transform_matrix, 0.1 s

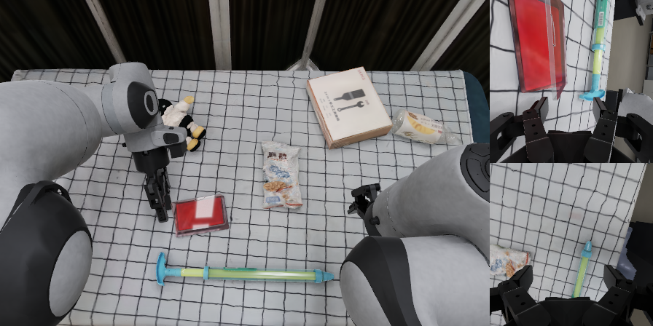R 370 -211 225, 1 4 -100, -97 -26 -2, 85. L 422 189 59, -74 -24 -63, -62 -12 77, 55. Camera 246 -9 823, 38 3 -93, 9 -100 1
right matrix: 0.262 -0.965 0.006 0.370 -0.964 -0.262 0.042 -0.211 -0.039 -0.016 -0.999 0.225; gripper: 0.085
left matrix: 0.258 -0.622 -0.740 0.422 -0.964 -0.118 -0.236 0.189 0.059 0.774 -0.630 0.059; gripper: 0.055

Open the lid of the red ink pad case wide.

right matrix: 0.261 -0.965 -0.007 0.367 -0.965 -0.261 0.007 -0.228 -0.009 0.005 -1.000 0.223
left matrix: 0.259 -0.597 -0.760 0.423 -0.966 -0.165 -0.199 0.212 -0.006 0.785 -0.619 0.058
